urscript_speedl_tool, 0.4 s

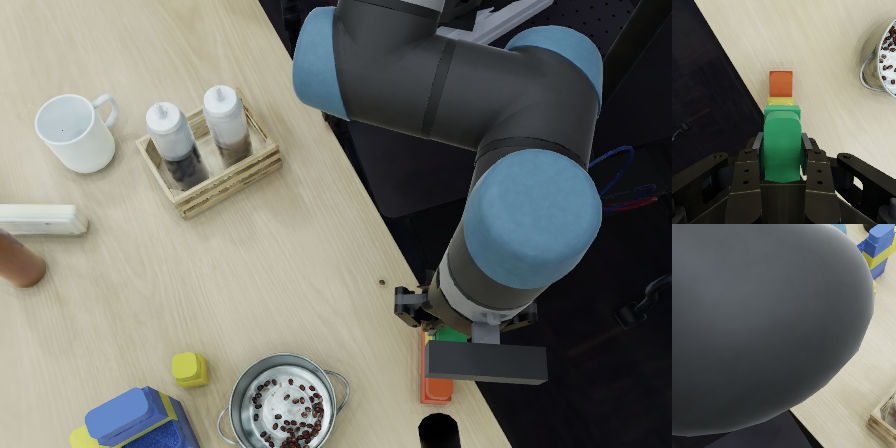R 120 618 150, 0 100 0, -100 0 6, 29. Camera 754, 0 92 39, 100 0 0

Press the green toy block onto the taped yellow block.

speedl(in_tool([-0.005, -0.007, 0.023, 0.00, 0.00, 0.00]), a=5)
rq_move(255)
